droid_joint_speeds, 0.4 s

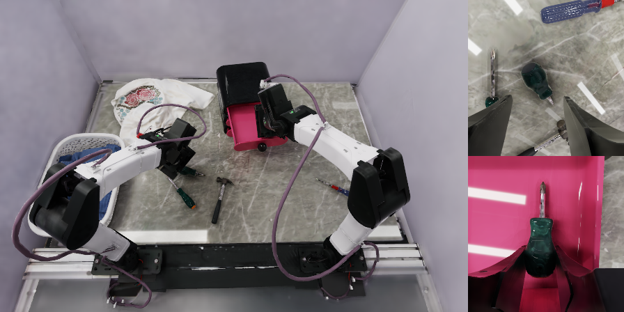R joints 29 98 77 -29 14 14, 392 -119 154, 66 10 -75, 17 -99 2, 34. L joints -31 89 57 -40 -23 -80, 298 169 83, 44 19 -88, 75 -62 24, 61. Camera -123 9 860, 50 -2 -86, -2 -100 2

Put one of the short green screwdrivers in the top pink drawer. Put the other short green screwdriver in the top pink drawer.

[0.00, 0.00, 0.01, -0.01, 0.01, 0.01, 0.45, 0.07, -0.09, -0.13, 0.26, 0.23, 0.79, 0.26]
